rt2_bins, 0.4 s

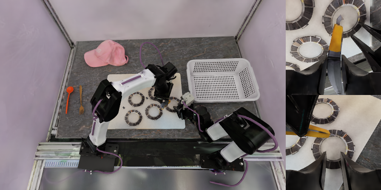R 266 -83 43, 72 63 -31, 66 -75 0, 26. L 268 -14 80, 5 -26 -97, -21 -95 24, 25. Camera -133 5 945, 44 10 -89, 11 -99 -6

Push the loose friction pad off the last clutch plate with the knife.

0 124 126 119 121 136 128 174 130 128 125 128 128 128 255
